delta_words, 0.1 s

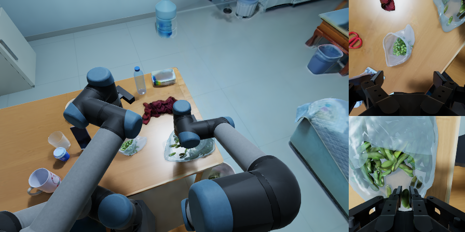R 39 934 440, 3 100 -9, 34 -10 -94, 14. L -240 728 431, -2 100 -2, 77 0 -64, 85. Camera 1027, 0 84 55, 100 0 0

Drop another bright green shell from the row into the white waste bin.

R right 4 up 8 near 1 tipaway 1
